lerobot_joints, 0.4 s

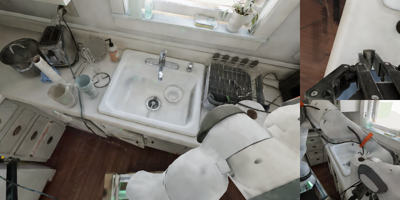R joints -38 26 -40 -104 21 109 5, 186 -544 86, 0 24 -97, 100 1 0, 17. Camera 103 36 809, 45 -3 -89, -4 -100 1
{"j1.pos": -37.5, "j2.pos": 26.2, "j3.pos": -40.0, "j4.pos": -103.9, "j5.pos": 21.0, "j6.pos": 109.3, "j7.pos": 4.6, "grip.pos": 20}

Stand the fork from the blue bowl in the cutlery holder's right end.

{"j1.pos": -36.5, "j2.pos": 22.0, "j3.pos": -41.1, "j4.pos": -103.0, "j5.pos": 19.7, "j6.pos": 106.2, "j7.pos": 8.0, "grip.pos": 1}
